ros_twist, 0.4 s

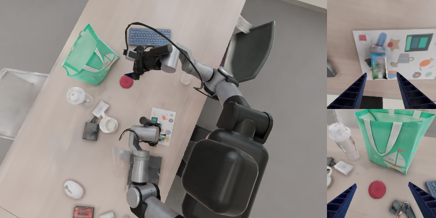R 541 -323 234, 79 22 -57, 26 -97 -2, 103. L 259 -51 48, -16 -4 -99, 20 -98 1, 61. Camera 235 -64 1186, 5 -12 -99, -92 -38 0

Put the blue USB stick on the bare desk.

right_twist: {linear: {x: 0.000, y: 0.000, z: 0.000}, angular: {x: 0.00, y: 0.00, z: 0.00}}
right_gripper: {position: 0.103}
left_twist: {linear: {x: 0.000, y: 0.001, z: -0.058}, angular: {x: 0.01, y: 0.00, z: 0.02}}
left_gripper: {position: 0.019}
